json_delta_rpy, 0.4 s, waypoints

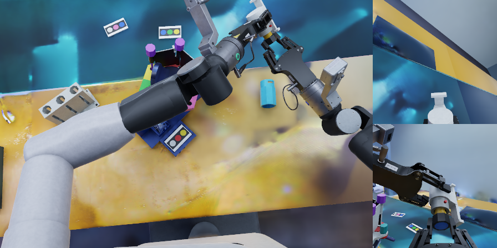R 505 -219 200, 82 55 15, 56 -83 0, 28. L 548 -183 239, 71 -57 -42, -12 -69 72, 42. Camera 151 -13 854, 25 3 -97, -9 -99 -6

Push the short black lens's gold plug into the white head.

{"right": {"position": {"x": 8.7, "y": 5.6, "z": 2.6}, "rotation": {"roll": 2.9, "pitch": -2.8, "yaw": -0.6}, "grip": 0.00}, "left": {"position": {"x": -0.5, "y": -0.2, "z": 0.3}, "rotation": {"roll": 0.0, "pitch": 0.0, "yaw": -0.1}, "grip": 0.00}}
